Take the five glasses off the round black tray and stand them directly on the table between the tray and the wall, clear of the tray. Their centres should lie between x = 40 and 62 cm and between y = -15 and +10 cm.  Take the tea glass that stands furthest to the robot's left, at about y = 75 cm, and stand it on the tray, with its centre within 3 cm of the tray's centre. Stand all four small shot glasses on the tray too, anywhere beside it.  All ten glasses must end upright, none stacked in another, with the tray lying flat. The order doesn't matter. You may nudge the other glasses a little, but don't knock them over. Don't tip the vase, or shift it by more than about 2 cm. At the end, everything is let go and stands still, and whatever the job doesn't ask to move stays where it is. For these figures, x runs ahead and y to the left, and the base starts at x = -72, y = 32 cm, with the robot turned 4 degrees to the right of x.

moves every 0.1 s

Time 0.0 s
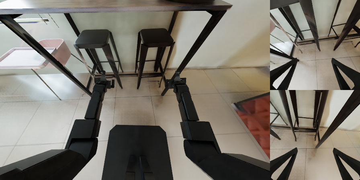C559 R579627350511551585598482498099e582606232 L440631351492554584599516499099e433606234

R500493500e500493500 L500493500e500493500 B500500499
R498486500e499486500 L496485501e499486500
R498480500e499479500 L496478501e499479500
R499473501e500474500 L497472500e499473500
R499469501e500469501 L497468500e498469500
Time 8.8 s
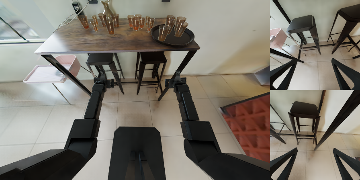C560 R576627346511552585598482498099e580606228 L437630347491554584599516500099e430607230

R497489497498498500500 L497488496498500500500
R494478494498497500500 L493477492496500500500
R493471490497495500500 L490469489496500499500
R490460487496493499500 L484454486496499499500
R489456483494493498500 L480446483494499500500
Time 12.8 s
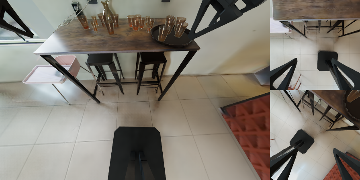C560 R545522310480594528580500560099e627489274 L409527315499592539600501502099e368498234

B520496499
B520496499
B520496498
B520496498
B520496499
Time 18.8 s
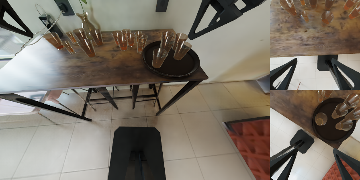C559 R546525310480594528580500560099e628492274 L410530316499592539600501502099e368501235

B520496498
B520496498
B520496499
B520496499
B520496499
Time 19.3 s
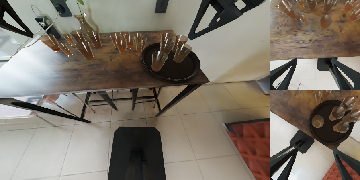C560 R543525310479594528580500560099e626492275 L408529315498592539600501503099e366500234

B520496499
B520496498
B520496498
B521495499
B521495499
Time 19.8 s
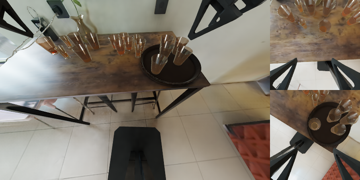C560 R545525310480594528580500560099e627491274 L409529314499592539600501502099e367500234

B521495499
B520496499
B520496498
B520496498
B520496499
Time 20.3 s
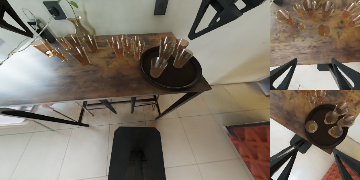C560 R545523311480594528580500560099e627490275 L409527316499592539600501502099e368498235

B520496499
B520496499
B520496499
B520495499
B520495498
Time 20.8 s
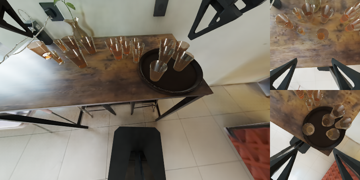C560 R544526310479594528580500560099e626492275 L408530314498592539600501503099e367501233

B520495498
B520496498
B520496499
B520496499
B520496499
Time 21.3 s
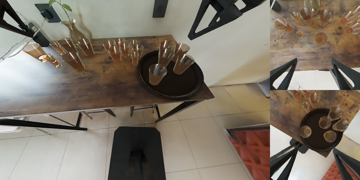C560 R546522310480594528580500560099e628488274 L410526315499592539600501502099e368497235

B520496499
B521496499
B521496499
B521496499
B520495498
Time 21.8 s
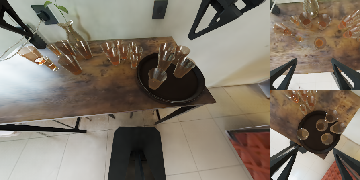C560 R544522312479594528580500560099e627488277 L409526316498592539600501503099e367497235

B520495498
B520495498
B520496499
B520496499
B520496499
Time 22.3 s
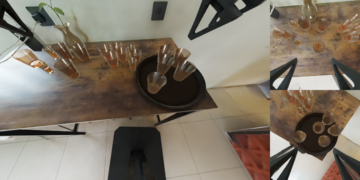C560 R542523311479594528580500560099e625490275 L407527315499592539600501503099e365498235

B520496499
B520496499
B520496499
B520496498
B520496498
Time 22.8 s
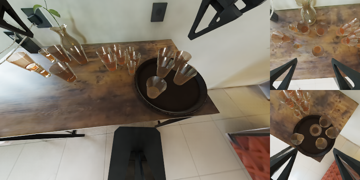C560 R546522310480594528580500560099e628489274 L410527314499592539600501502099e368498234

B520496499
B520496499
B516496499
B511497499
B506498499
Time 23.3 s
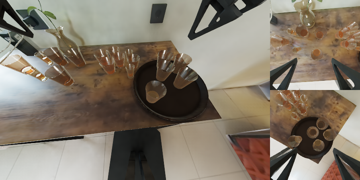C560 R546525310479594528580500560099e628491274 L410529313498592539600501503099e369500232

hold
hold
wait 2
R502505500
R504511499501499500500
R507524497501498501500
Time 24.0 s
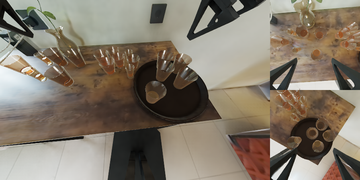C560 R546525310479593529580500560099e628492274 L410529313498592539600501503099e369500232

R511535494e514506484
R514546491500498501500e516509481
R517548490502497500500
R515544489502497501500
R513545487498498500500
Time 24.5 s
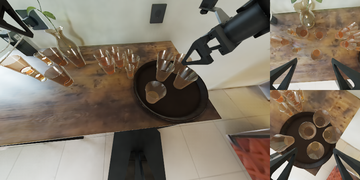C560 R552546309474591533578499563099e636500266 L410529313498592539600501503099e369500232

R508530490
R506521492499498500500
R502511494
R502506495
R500502496
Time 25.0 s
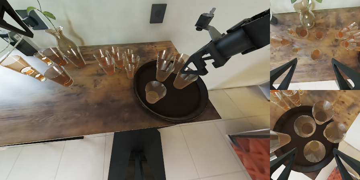C560 R554553308474591533577499564099e638503264 L410529313498592539600501503099e369500232

R500502496
R500502496
R500502496
R500502497
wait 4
R501505499
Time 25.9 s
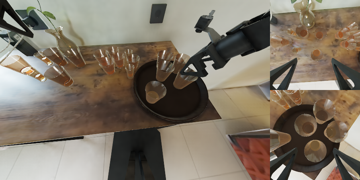C560 R554554307473591533576499565099e638504264 L410529313498592539600501503099e369500232

R502510499
R503520498
R502525499
R501524497
R501517498
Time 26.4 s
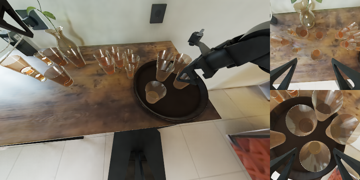C560 R555563307473591533576499565099e638507264 L410529313498592539600501503099e369500232

R500507500
R500502500
hold
hold
R500499502500501500460
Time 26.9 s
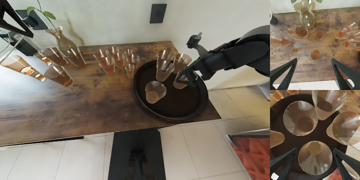C560 R555565306473591532576499565092e638508264 L410529313498592539600501503099e369500232

R500499502500500500460
R500499501500500500460
R501499502500501500460
R500499501500500500460
R500499501500500500460
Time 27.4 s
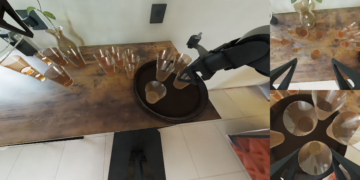C560 R555565306473591532576499565076e638508264 L410529313498592539600501503099e369500232

R499487504502500501490
R498474507504500502490
R498461508506500502490
R499453509507500501490
R500449505505500501490e503488492
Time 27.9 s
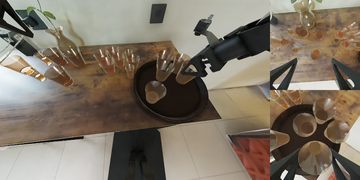C560 R554553307473590534576499565076e638504263 L410529313498592539600501503099e369500232

R500446504504501501490e502487492
R495444512504500502490
R493444521505499501490
R485456538504498501490
R480468548502498501490
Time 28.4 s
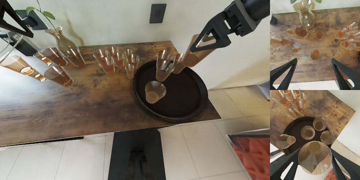C560 R550534314471590534573497568076e635498267 L410529313498592539600501503099e369500232

R475483558500498501490
R474490564501497501490e467486539
R475500567499498501490e464489539
R477506568497499499490
R475505568498498499490
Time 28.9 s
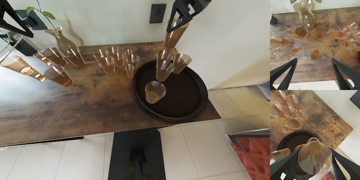C560 R536533342468590529565498576076e618494286 L410529313498592539600501503099e369500232

R475510568497498500490
R476510568497499500490
R478505571499500500490
R479510567500500501490
R482520563500501501490
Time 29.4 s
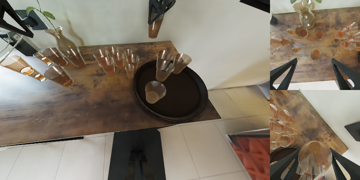C560 R521538371466591524556499583076e594497303 L410529313498592539600501503099e369500232

R490536548
R495543537499503500490
R499541521
R504536515499503500490
R502527507
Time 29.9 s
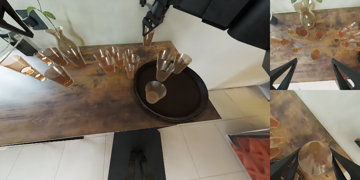C560 R519558384465591524556500583076e581506310 L410529313498592539600501503099e369500232

R501521504
R500514502
R500511501
R500508502
R500506502
